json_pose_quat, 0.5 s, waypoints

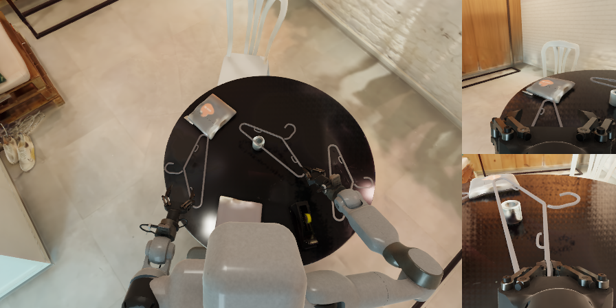R 568 -315 69, 70 44 -57, 52 -85 -2, 9. L 416 217 192, 95 -12 -27, -13 -99 -1, 89. Camera -2 -12 1389, 43 2 -90, 3 -100 -1
{"right": {"position": [0.568, -0.315, 0.069], "rotation": [0.135, -0.853, -0.235, -0.446], "gripper": 0.009}, "left": {"position": [0.416, 0.217, 0.192], "rotation": [0.036, 0.796, -0.055, 0.602], "gripper": 0.089}}

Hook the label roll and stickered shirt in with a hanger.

{"right": {"position": [0.577, -0.318, 0.060], "rotation": [0.064, -0.885, -0.111, -0.447], "gripper": 0.000}}
